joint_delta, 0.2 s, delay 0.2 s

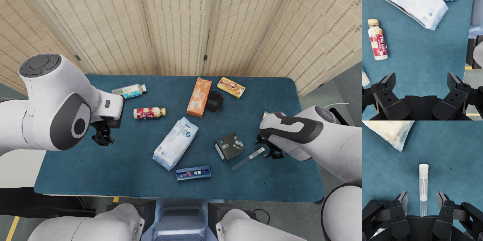R joints -15 1 -8 -155 12 144 -23, 334 -376 73, -12 18 -98, -83 -56 0, 50. L joints 0 -41 0 -153 -1 112 45, 328 244 310, 0 -1 -100, -100 0 0, 85. Camera 135 -14 865, 39 3 -92, 5 -100 -2

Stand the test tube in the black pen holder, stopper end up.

R508575514489561582457499
